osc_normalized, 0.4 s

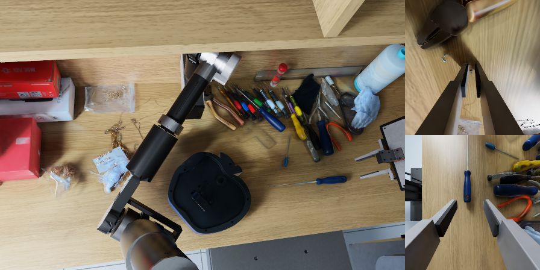R 250 -93 87, 0 41 -91, 100 -1 0, 37. L 496 313 13, 10 0 -99, -99 4 -10, 9. Camera 103 406 804, 34 -14 -93, -12 -99 11

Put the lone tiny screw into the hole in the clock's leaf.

[0.000, 0.000, 0.000, 0.000, 0.000, 0.000, 0.13, -0.011, -0.002, 0.032, 0.000, 0.000, 0.000, 1.00]
